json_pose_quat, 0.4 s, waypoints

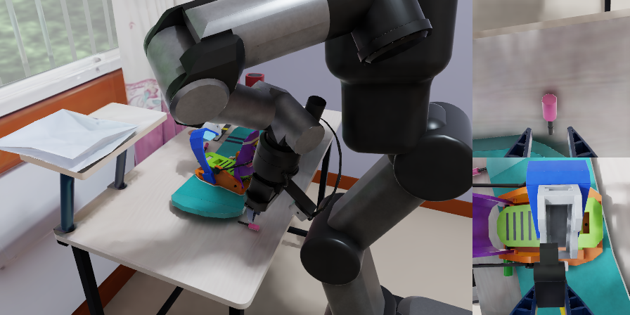R 385 -89 161, -32 41 -86, 88 -21 -42, 19. L 183 155 46, 24 -12 -96, 15 98 -9, 27. Camera -64 816 601, 35 -79 -50, -91 -41 0
{"right": {"position": [0.385, -0.089, 0.161], "rotation": [0.267, -0.777, -0.571, 0.008], "gripper": 0.019}, "left": {"position": [0.183, 0.155, 0.046], "rotation": [0.124, 0.068, 0.988, -0.055], "gripper": 0.027}}

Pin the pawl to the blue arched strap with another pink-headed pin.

{"right": {"gripper": 0.000}, "left": {"position": [0.184, 0.152, 0.014], "rotation": [0.172, 0.069, 0.982, -0.040], "gripper": 0.022}}
